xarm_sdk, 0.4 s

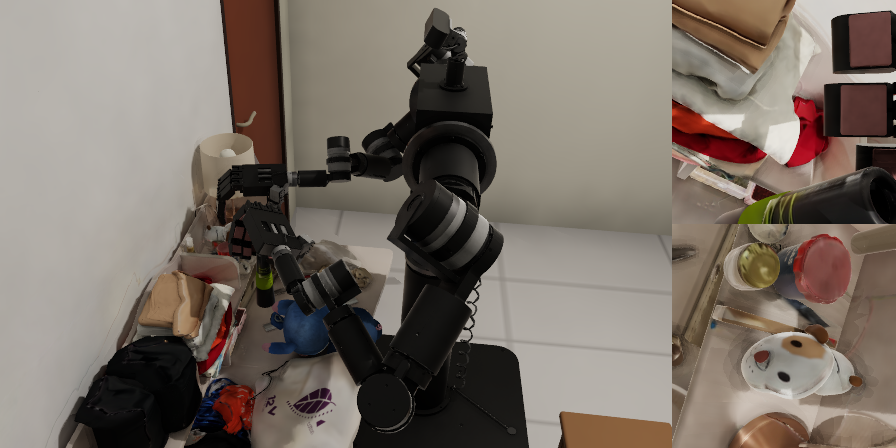R 567 -35 290, 37 83 -42, 86 -48 -20, 81, tips -30 89 164, -7 173 197, -12 197 173, -8 218 145. L 454 233 368, -15 -78 -61, -95 27 -12, 25, tips -21 -99 156, -29 -138 154, -41 -139 116, -40 -158 90. Camera 78 1552 1392, 11 -82 -56, -99 -14 0
right.set_servo_cartesian([566.7, -35.4, 289.6, -155.2, -62.2, 38.6])
right.set_gripper_position(586)
right.move_thumb(-29.7, 89.2, 163.6)
right.move_index(-6.6, 172.8, 196.5)
right.move_middle(-11.7, 197.4, 172.8)
right.move_ring(-7.8, 217.9, 144.7)
left.set_servo_cartesian([454.0, 233.1, 367.9, -169.0, -51.6, -114.7])
left.set_gripper_position(173)
left.move_thumb(-21.0, -99.1, 155.9)
left.move_index(-28.9, -138.0, 154.4)
left.move_middle(-41.4, -139.3, 115.8)
left.move_ring(-40.1, -158.0, 90.3)

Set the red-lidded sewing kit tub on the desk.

right.set_servo_cartesian([571.5, -34.6, 281.9, -159.0, -61.3, 41.4])
right.set_gripper_position(580)
right.move_thumb(-29.8, 89.4, 163.0)
right.move_index(-7.0, 172.5, 196.3)
right.move_middle(-12.0, 197.2, 172.7)
right.move_ring(-7.3, 218.3, 145.0)
left.set_servo_cartesian([452.9, 235.1, 367.0, -169.4, -51.7, -114.4])
left.set_gripper_position(162)
left.move_thumb(-20.7, -99.2, 155.9)
left.move_index(-28.8, -138.6, 154.8)
left.move_middle(-41.6, -138.7, 115.4)
left.move_ring(-40.2, -157.7, 90.1)
